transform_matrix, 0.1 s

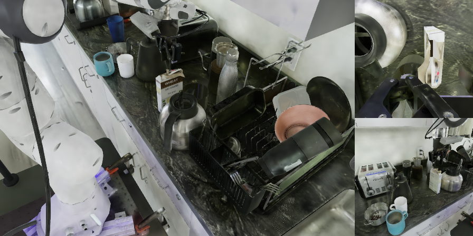R 435 212 223, -1 -5 -100, 3 100 -5, 60. Camera 21 -498 775, 38 59 -71, 85 -53 0
matrix: -0.999 0.032 -0.012 0.435 0.033 0.998 -0.046 0.212 0.010 -0.046 -0.999 0.223; gripper: 0.060

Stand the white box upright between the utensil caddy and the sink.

matrix: -1.000 0.017 0.004 0.441 0.017 1.000 -0.004 0.215 -0.004 -0.004 -1.000 0.219
